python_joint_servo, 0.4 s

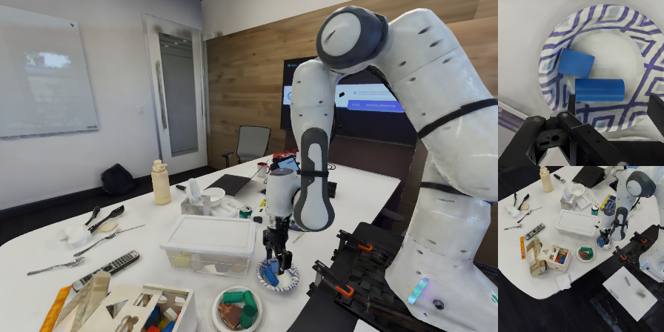R joints 8 36 -3 -150 -24 185 -37, 363 74 75, -2 0 -100, -91 42 2, 72. Camera 85 557 621, 61 -72 -32, -76 -65 3
arm.servo_j([0.140, 0.622, -0.044, -2.625, -0.418, 3.233, -0.645])
arm.gripper.move(0.072)

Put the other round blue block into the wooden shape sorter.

arm.servo_j([0.201, 0.760, -0.091, -2.551, -0.398, 3.325, -0.638])
